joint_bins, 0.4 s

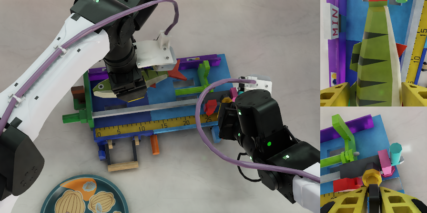R joints 27 73 37 -9 13 28, 327 -185 110, 72 11 -68, -4 -98 -20, 11. L joints -34 132 131 -81 6 42, 388 24 128, 5 -16 -99, -97 -24 -2, 53. Camera 3 2 859, 40 -5 -91, -3 -100 4

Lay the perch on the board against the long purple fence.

128 128 128 128 128 128 22 130 136 135 128 129 132 133
